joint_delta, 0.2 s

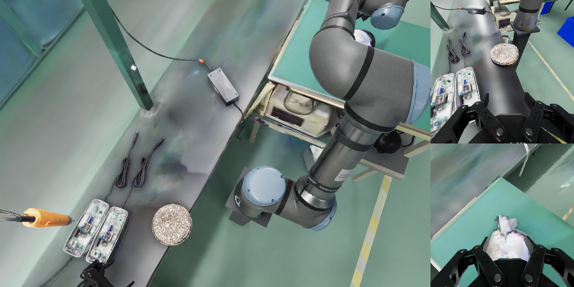R joints -176 -120 -81 -58 100 -42, -41 -1039 156, 18 -18 -97, -69 -72 1, 87. L joints -74 -73 -145 -72 61 126, 264 106 84, -15 -55 -82, -96 27 0, 87. Camera 49 -90 1073, 15 -29 -95, -89 -46 0

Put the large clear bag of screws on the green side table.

R504481492526501503501
